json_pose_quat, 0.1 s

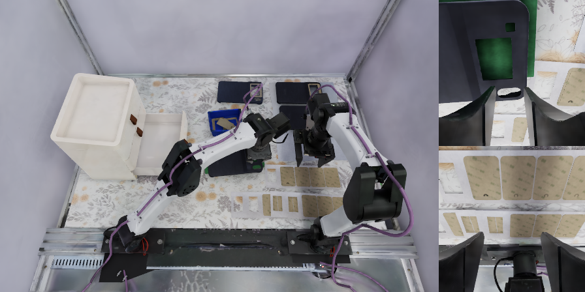R 240 -280 121, 7 0 -100, -2 -100 0, 68. L 282 -112 70, 33 -3 -94, 8 -100 6, 33. Camera -182 7 951, 51 2 -86, 1 -100 -1
{"right": {"position": [0.240, -0.280, 0.121], "rotation": [0.001, -0.999, 0.011, -0.033], "gripper": 0.068}, "left": {"position": [0.282, -0.112, 0.070], "rotation": [0.024, 0.985, 0.043, 0.166], "gripper": 0.033}}

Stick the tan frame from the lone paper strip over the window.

{"right": {"rotation": [0.001, -0.999, 0.011, -0.034]}, "left": {"position": [0.272, -0.135, 0.093], "rotation": [0.094, 0.961, -0.044, 0.257], "gripper": 0.023}}
